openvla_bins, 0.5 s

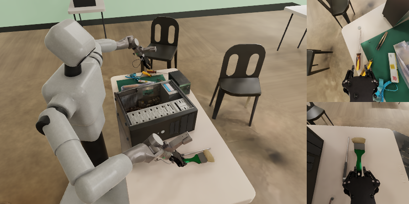R 155 306 1041, 63 45 63, 29 62 -73, 25. L -35 -310 1748, 49 59 64, -14 78 -61, 40. Camera 959, -1 -77 -64

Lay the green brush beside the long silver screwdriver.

128 129 129 128 128 128 0 128 128 128 128 128 128 146
